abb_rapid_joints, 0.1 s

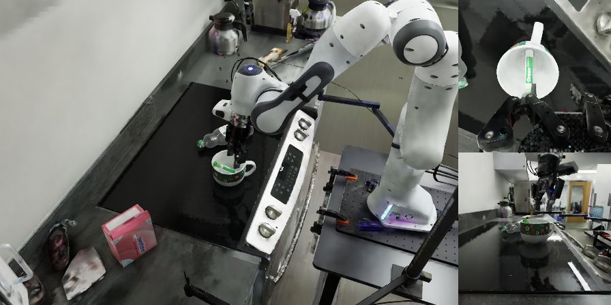R joints 5 6 6 -135 6 148 -36, 528 109 141, 10 9 -99, -65 76 0, 55. Camera 207 980 1084, 26 -67 -70, -93 -36 0
MoveAbsJ [4.6,5.7,6.1,-135.2,6.3,148.0,-35.6], vmax, fine, tool0;
g_MoveTo 54.7;

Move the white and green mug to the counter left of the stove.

MoveAbsJ [7.6,9.9,5.5,-129.8,-1.5,140.3,-25.9], vmax, fine, tool0;
g_MoveTo 53.9;
